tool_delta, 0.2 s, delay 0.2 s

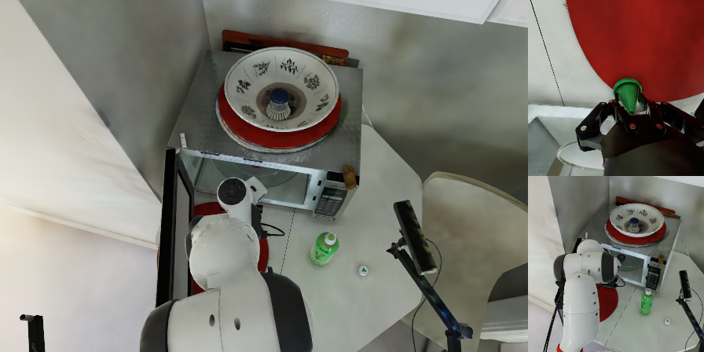R -68 990 414, 2 97 25, -100 0 8, 44. Camera 1028, 0 87 49, 100 0 0

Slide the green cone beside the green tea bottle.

R531466467501501503461
